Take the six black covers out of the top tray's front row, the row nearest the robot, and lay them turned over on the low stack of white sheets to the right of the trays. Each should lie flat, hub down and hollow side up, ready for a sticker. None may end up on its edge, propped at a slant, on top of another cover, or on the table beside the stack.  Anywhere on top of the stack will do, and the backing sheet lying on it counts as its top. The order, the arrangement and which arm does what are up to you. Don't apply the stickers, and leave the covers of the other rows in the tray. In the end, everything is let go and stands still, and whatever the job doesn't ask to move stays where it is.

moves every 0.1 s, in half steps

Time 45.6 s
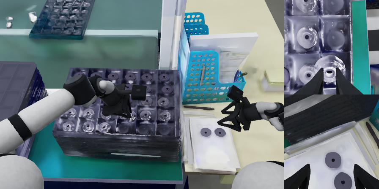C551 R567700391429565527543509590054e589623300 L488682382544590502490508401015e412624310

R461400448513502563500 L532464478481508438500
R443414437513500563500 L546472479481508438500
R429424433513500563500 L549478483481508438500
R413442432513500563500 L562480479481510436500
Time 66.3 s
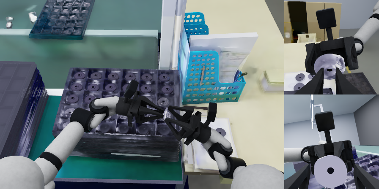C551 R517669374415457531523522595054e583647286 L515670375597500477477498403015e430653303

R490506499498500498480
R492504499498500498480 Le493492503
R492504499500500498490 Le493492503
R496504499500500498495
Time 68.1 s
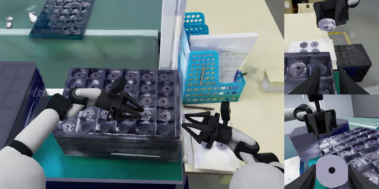C551 R532675371406493533531522592039e595629283 L496672377591536481481498402024e414639303

R594552482484500433500 L354516527518488569500
R587560485486500435500 L355518521518488569500
R575572487486498435500 L358522517516490569500
R564580489486500435500 L356522519516490569500
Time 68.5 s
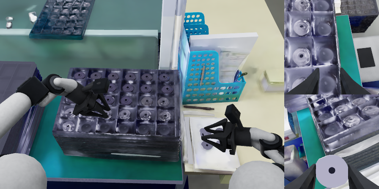C551 R548690367414541531540516590039e600615282 L468677380564576492486502401025e402622300

R552586494486500435500 L358522519518488569500
R541588494485500437500 L360524517518488569500
R524586500487498441500 L372534515516490565500
R510584501488498446500 L384540515515492561500
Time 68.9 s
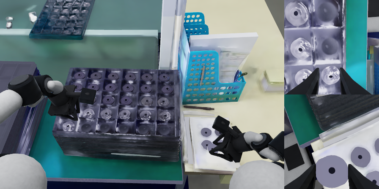C551 R557708365438575525545508589039e599614285 L445683382527596504489507401025e398612297

R501572504490498456500 L424548511512494544500
R499562506493498467500 L456552512510494528500
R503540507497500479500 L480540511506496513500e508532503
R502522502498500488500 L491530505
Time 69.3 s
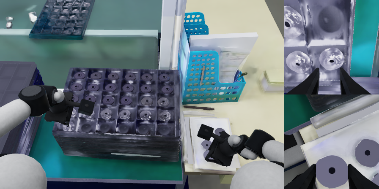C551 R556722365459589519545501589039e595620290 L435692383504599511489511401025e399614298

R504508503499500494500 L494518501
R506502503 L491506505
R508498503 L491502507
R508498503 L491502507
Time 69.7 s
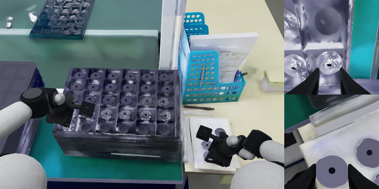C551 R556723365461590519545501589039e594620291 L435694383504599510489510401026e399616298

R508498503 L491500507
R506496503 L491500507
R504498501 L493502503
L496502501
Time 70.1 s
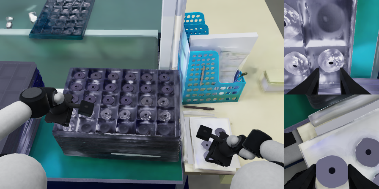C551 R557723365461590519545501589039e594620291 L434694383503599510490511401026e399616298

hold
hold
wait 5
R500508500 L500514500
R498518500 L502526500
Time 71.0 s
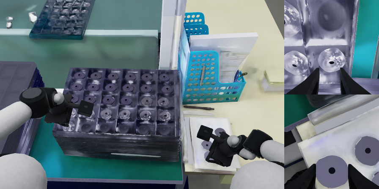C551 R558723365462590519545500589039e594621291 L433695384503599511491511401026e399617298

R498522498 L503532496
R490518500 L505530497
R492514501 L504518499
R496510501 L504512499
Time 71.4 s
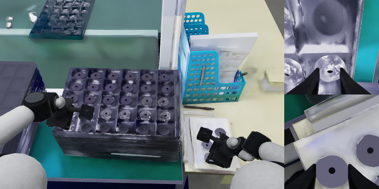C551 R558726365462591519545500589039e593622292 L434699384503599511491511401026e400619298

R496504501500500502514 L504504499500500500485
R494502501500500502511 L502504498500500500484
R494502501500500500507 L503504496500500500490
R494502499 L503506494
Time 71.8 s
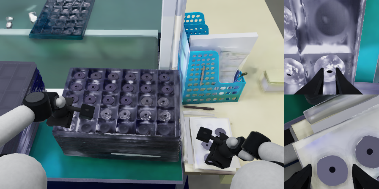C551 R557726366462590519545500589050e593623292 L434699384503599511491511401015e400620298

R496502499 L503506496
L503506496
R498482500501500506500 L505486495499502496506
R498462500504500515500 L505466495497502491500
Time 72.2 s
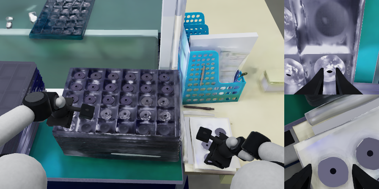C551 R557724366459589520545501589050e594622291 L434698383505599510491510401015e400619298

R502432500508502529500 L521436493494504475500
R502416500510502542500 L535414497492504460500
R503406496510502552505 L571416497490506448500
R499400494511500558505 L602432491487508441500
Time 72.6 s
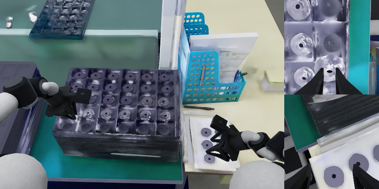C551 R555706367433569527544508590053e598616285 L445683383536593503491507401015e398616297

R491398493513500563500 L627452487485510437500
R487398494515502563500 L636468484484510435500
R474406496513502563500 L640478481482510433500
R466410497513500563500 L642478481482508433500
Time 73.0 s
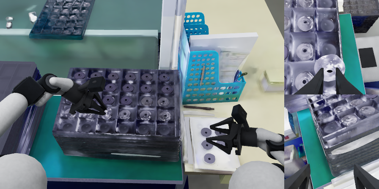C551 R550684367410528532537517591054e600616281 L472675381573567491487502401015e404626300

R445420506515500563500 L644480481484508433500e559596513
R426434509515500563500 L644480481486510433500e573600513
R411454513513500563500 L641482479484510435500
R407468514513500563500 L633482480485508437500
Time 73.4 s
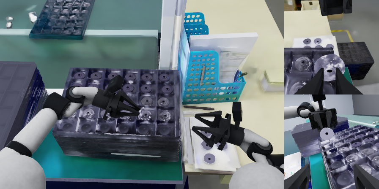C551 R535672369407484532529521593054e596628282 L500672378595527482482499402015e417644302

R419480516510500552500 L608484482489506450500
R433492514508500540500 L584488480490506460500
R458494512506500525500 L553492486494506475500
R476494511504502515500 L532494491496504485500
